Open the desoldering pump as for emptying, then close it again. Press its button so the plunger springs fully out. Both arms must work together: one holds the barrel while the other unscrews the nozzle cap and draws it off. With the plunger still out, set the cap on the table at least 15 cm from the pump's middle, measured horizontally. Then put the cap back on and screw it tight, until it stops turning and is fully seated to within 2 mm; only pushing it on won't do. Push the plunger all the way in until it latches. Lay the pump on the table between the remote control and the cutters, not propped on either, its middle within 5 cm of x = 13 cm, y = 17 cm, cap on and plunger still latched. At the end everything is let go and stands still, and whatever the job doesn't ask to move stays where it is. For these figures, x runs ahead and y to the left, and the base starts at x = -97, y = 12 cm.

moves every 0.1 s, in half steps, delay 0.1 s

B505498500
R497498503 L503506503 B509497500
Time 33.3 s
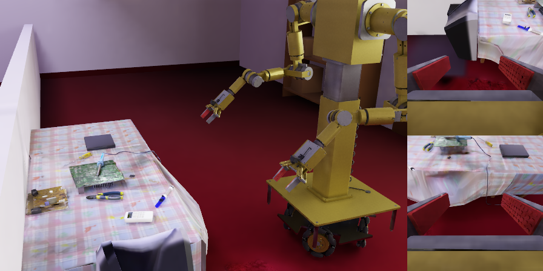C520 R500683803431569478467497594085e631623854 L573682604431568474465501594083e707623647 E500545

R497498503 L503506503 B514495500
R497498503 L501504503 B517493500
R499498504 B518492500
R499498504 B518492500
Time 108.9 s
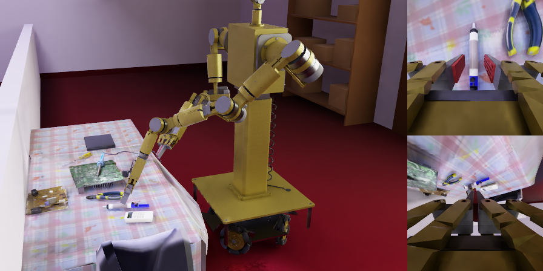C520 R450688690458556429587501450000e508653825 L417719644459589481492517598036e525617649 E500545

R500504500 L511478506
L511478504
L511476504
L511476504e517520494
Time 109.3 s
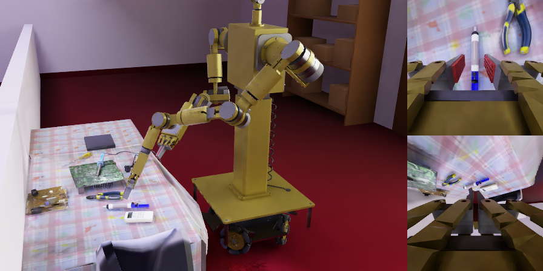C520 R450688690458556429587501450000e508653825 L420714645459589481491516598036e529621643 E500545

L511476504e516520497
L512480509
L505490504
hold
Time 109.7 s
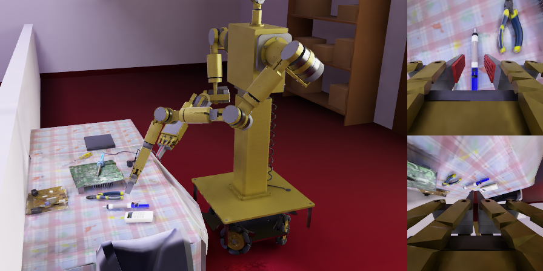C520 R450688690458556429587501450000e508653825 L422709646459589481491516598036e531624642 E500545

hold
hold
hold
hold
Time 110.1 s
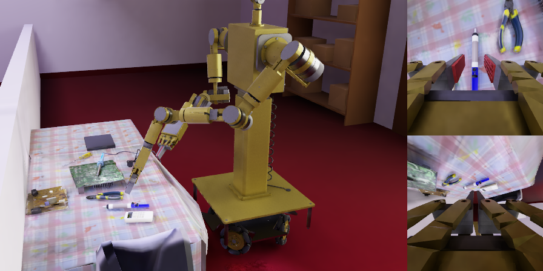C520 R450688690458556429587501450000e508653825 L422709646459589481491516598036e531624642 E500545

hold
hold
hold
hold
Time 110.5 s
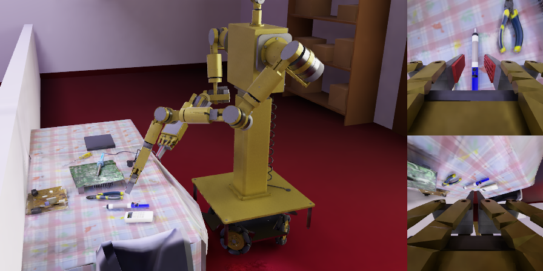C520 R450688690458556429587501450000e508653825 L422709646459589481491516598036e531624642 E500545

hold
hold
hold
hold
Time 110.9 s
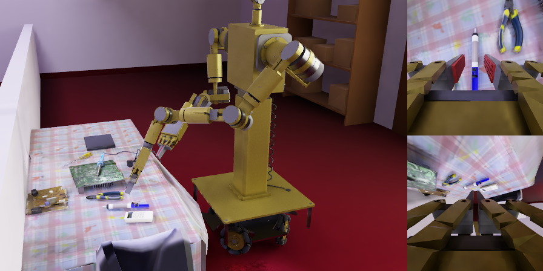C520 R450688690458556429587501450000e508653825 L422709646459589481491516598036e531624642 E500545

done
